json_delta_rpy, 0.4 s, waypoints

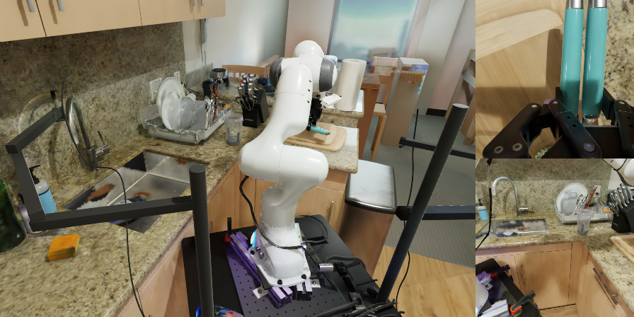R 596 -420 259, 0 0 -100, -53 85 0, 48. Camera -659 302 845, 85 -22 -49, -25 -97 1

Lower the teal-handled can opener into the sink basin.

{"arm": {"position": {"x": -7.1, "y": 133.3, "z": 52.0}, "rotation": {"roll": 2.5, "pitch": -4.5, "yaw": 2.6}, "grip": 0.10}}
